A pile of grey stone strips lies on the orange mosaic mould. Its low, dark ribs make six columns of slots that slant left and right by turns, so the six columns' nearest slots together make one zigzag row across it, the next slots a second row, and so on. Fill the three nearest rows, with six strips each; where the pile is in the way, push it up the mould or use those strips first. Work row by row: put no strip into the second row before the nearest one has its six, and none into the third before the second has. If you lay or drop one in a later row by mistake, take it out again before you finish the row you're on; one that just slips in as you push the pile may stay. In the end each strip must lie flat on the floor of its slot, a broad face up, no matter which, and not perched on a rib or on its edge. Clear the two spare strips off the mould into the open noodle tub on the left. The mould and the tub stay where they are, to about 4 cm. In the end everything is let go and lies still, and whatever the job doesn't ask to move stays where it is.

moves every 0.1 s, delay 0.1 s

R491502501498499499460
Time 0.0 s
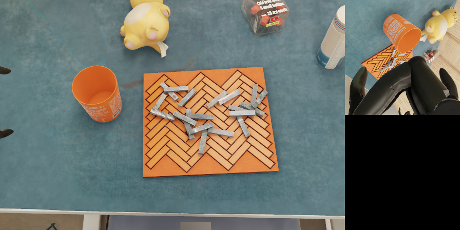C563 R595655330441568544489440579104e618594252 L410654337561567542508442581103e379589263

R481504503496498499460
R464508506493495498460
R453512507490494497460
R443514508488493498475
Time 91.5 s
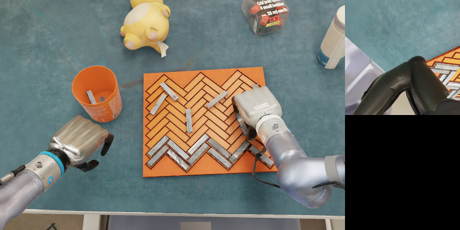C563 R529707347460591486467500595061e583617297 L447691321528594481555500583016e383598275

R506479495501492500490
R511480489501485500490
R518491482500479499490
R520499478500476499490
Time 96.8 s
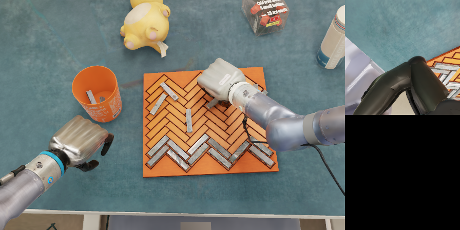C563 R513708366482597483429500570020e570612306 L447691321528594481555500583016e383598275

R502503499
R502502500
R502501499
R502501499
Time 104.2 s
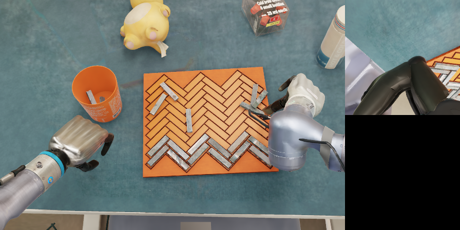C563 R547698358432563539559514580070e583625292 L447691321528594481555500583017e383598275

R498498501
R499498501
R499498501
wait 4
R495502505498499497500
R490504509496498493500
R486508509495499493500
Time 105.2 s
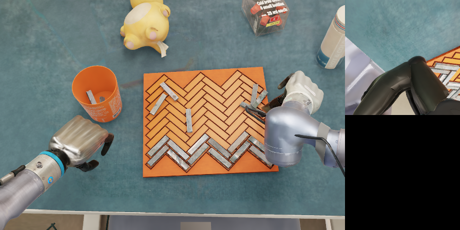C563 R546698360434566537558513580071e580625293 L447691321528594481555500583017e383598275

R487512507495499494500
R490514504496499496500
R492513503497499497500
R495512501
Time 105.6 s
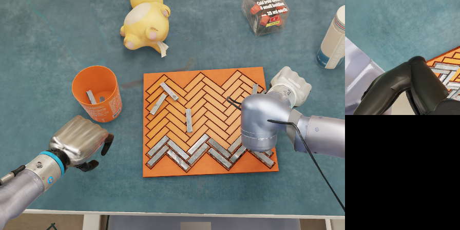C563 R542702363440573532559513580071e571624298 L447691321528594481555500583017e383598275

R495511500e491497504
R497509500e494496505
R499506500
R501502501500500499490
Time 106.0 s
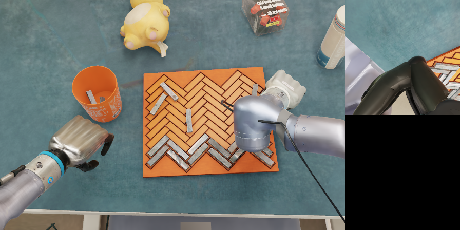C563 R540706363440574531558514580071e567624299 L447691321528594481555500583017e383598275

R500501499500500500490
R499502498
R501502499
R502502499
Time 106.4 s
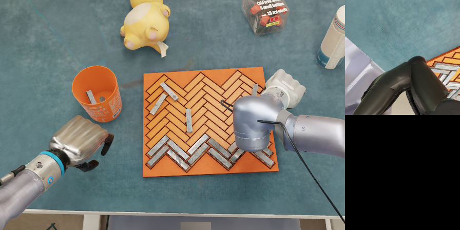C563 R540706364440574531558513580066e567624299 L447691321528594481555500583017e383598275

hold
R500501499499500500479
R499500500500500500479
R499500500500500500487
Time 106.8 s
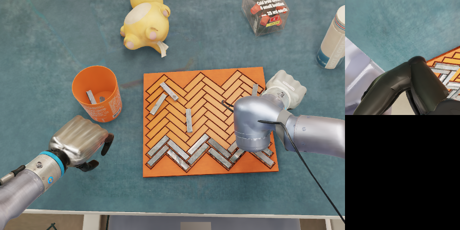C563 R541706363441574531558514580061e567624299 L447691321528594481555500583017e383598275

R500500500500500500487
R500500500500500500487
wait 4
R499492499500499500490
R498485499500498499490
R496483496502491498490
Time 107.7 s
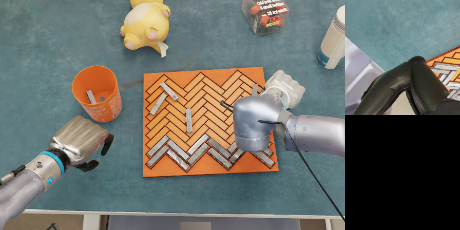C563 R540705363440574530557514581061e568623300 L447691321528594481555500583017e383598275

R492484492503483496490
R489489487503477495490
R487492486504474495490
R486495484504473494490
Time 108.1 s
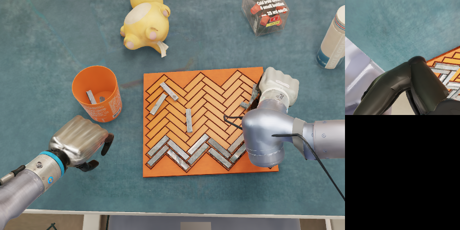C563 R534699359438577516534509594061e575620300 L447691321528594481555500583017e383598275

R486496485504473494490
R485498485504473495490
R486500485505473495490
R486501484504473494490
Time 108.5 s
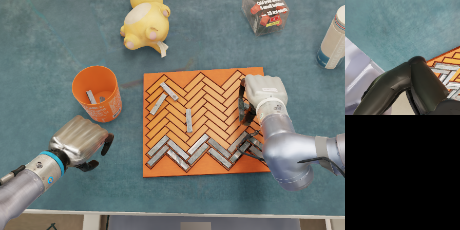C563 R527698352442581496495502600061e581615300 L447691321528594481555500583017e383598275

R485502484504472494490
R484503484504472495490
R484505484504472495490
R486508485504474494490
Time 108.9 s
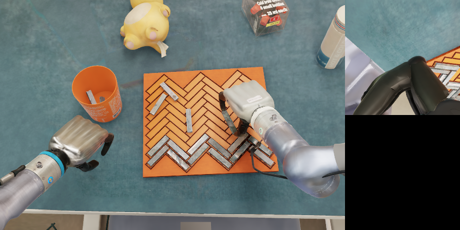C563 R520700345454586479456499590061e585611300 L447691321528594481555500583017e383598275

R486509486504475494490
R488510489503480496490
R492511492502485497490
R496510495501492498490
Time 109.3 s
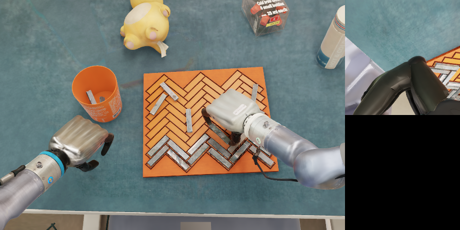C563 R514704340468590470431499572061e585609301 L447691321528594481555500583017e383598275

R497508497501497499490
R499504499
hold
hold
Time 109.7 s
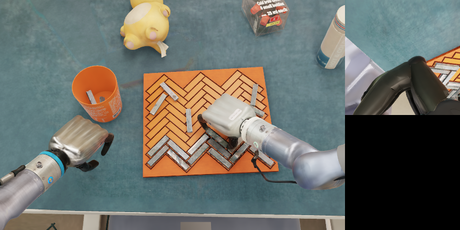C563 R513706339470590469427500569061e584611300 L447691321528594481555500583017e383598275

hold
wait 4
R500500500500500500521
R500500500500500500521
R500500500500500500511
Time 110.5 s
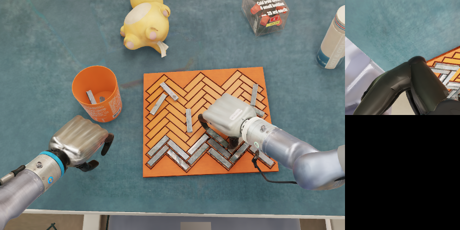C563 R513706339470591470427499569065e584611300 L447691321528594481555500583017e383598275

R500500500500500500505
hold
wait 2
R499492501499501501500
R499484502
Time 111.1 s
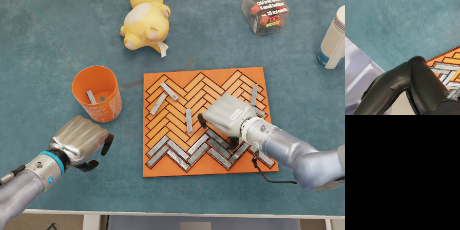C563 R513706339470590469427500569071e584611300 L447691321528594481555500583017e383598275

R494481509498509505500
R490483512496517510500
R486488513493521513500
R484493512492524514500
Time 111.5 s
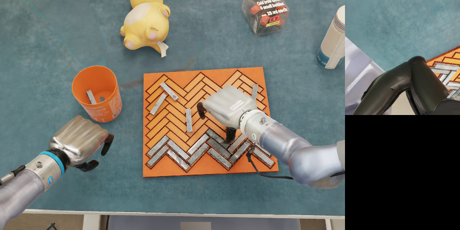C563 R510699342457585471440496580071e584610301 L447691321528594481555500583017e383598275

R484496513492525514500
R484498513492525515500
R486501513492525514500
R486503511492524514500
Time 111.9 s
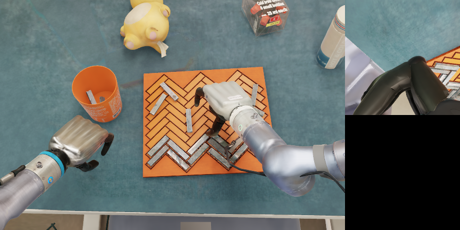C563 R505698347434573481468495594071e580617299 L447691321528594481555500583017e383598275

R488505508494517511500
R492506505496511507500
R497503503498506503500
hold
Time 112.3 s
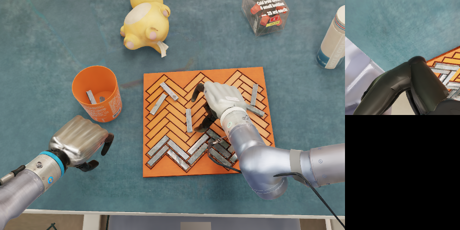C563 R501700351421561494493500600071e573625297 L447691321528594481555500583017e383598275

hold
hold
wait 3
R496503500501500494500
R492506500501500489500
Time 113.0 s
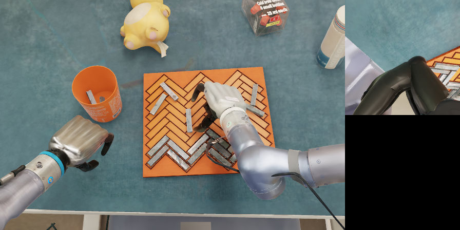C563 R500700351420560496495501600071e573626296 L447691321528594481555500583017e383598275

R488509498500500490500
R491512498500500492500
R495512498500500495500
R497510499500500497500e484497504
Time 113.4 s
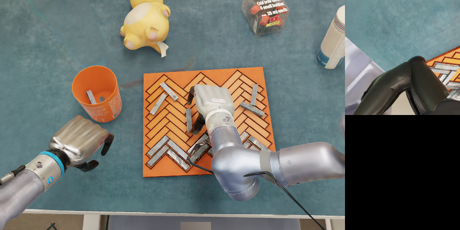C563 R497704351430572496495501600071e562627299 L447691321528594481555500583017e383598275

R499508500e488494505
R500506500
R500503500501500500490
R499501498500499500490
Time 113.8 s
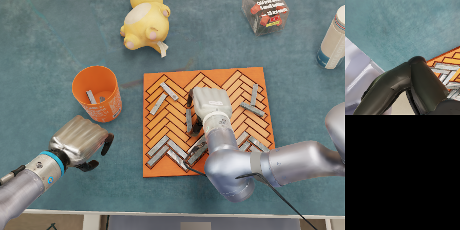C563 R497707351432573496496501600071e558626300 L447691321528594481555500583017e383598275

hold
hold
hold
hold
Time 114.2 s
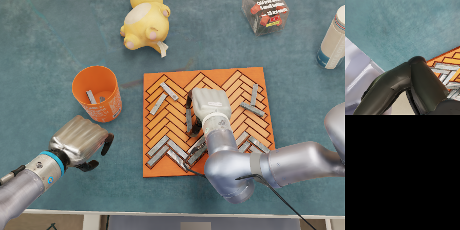C563 R497707351432573496495501600067e558626299 L447691321528594481555500583017e383598275

R500500500500500500479
R500501500500500500479
R500501500500500500487
R500500500500500500487
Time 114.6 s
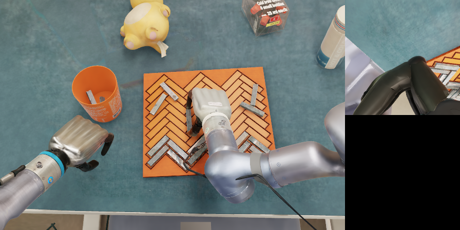C563 R497707351432573496495501600061e558625300 L447691321528594481555500583017e383598275

R500500500500500500487
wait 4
R500491499500499500490
R499481499500498500490
R497479496502489498490
R494481492503479496490
R492489486504472495490e516472514
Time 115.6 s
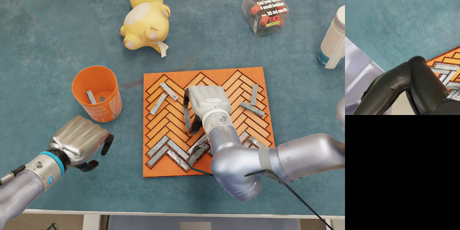C563 R495701349435575488483500598061e562621302 L447691321528594481555500583017e383598275

R492494486504470495490
R491502484504469494490
R490506484504469494490
R493512487503476495490
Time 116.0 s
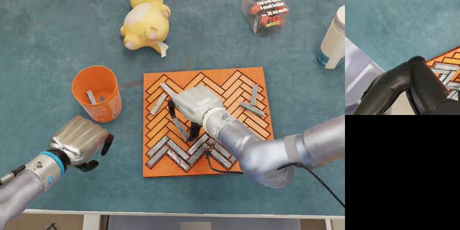C563 R491700342450580467443499582061e568612306 L447691321528594481555500583017e383598275

R495514491503483497490
R498513495501491498490
R498511496500496499490
R498505499
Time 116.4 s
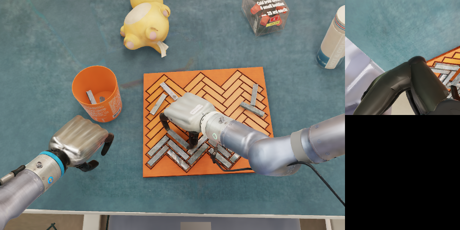C563 R490705339461583460428500569061e569612306 L447691321528594481555500583018e383598275

R499501498
hold
hold
hold
